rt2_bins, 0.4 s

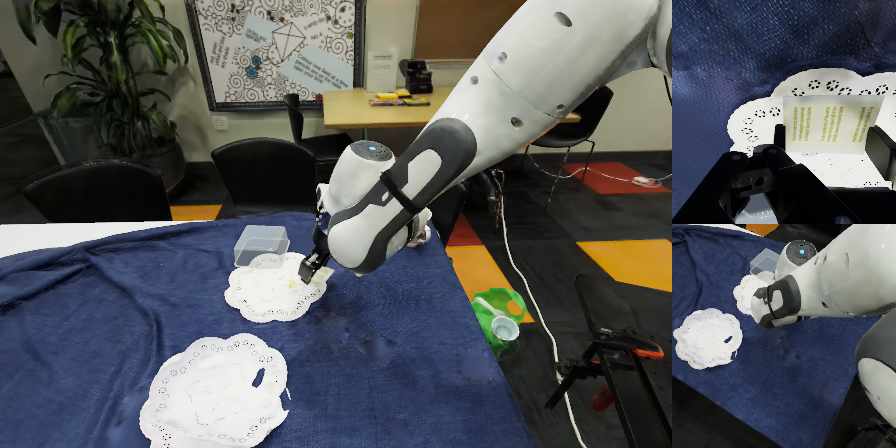R 738 -159 76, 36 -8 -93, 23 97 0, 62. Camera 507 347 588, 27 -78 -57, -95 -32 -1

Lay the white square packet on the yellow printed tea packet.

0 152 126 120 127 128 125 189
